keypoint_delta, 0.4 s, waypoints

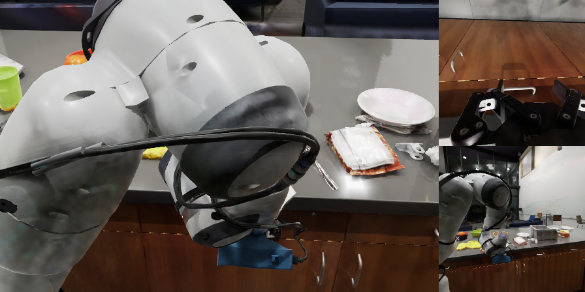R 47 738 679, -8 90 43, -100 -9 2, 88. Camera 688, 0 58 81, 100 0 0

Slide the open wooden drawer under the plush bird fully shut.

done
